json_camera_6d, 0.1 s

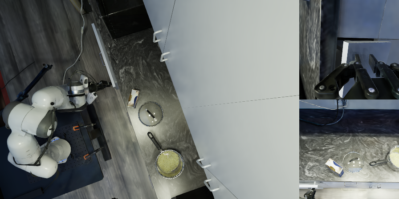R -286 -107 1481, 80 -17 58, -51 34 79, 25. Camera 1404, 0 -6 -100
{"arm": {"position": [-0.286, -0.107, 1.481], "rotation": [0.334, 0.924, -0.189, -0.506, 0.344, 0.791], "gripper": 0.025}}

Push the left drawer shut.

{"arm": {"position": [-0.254, -0.128, 1.493], "rotation": [0.336, 0.921, -0.198, -0.458, 0.343, 0.820], "gripper": 0.025}}
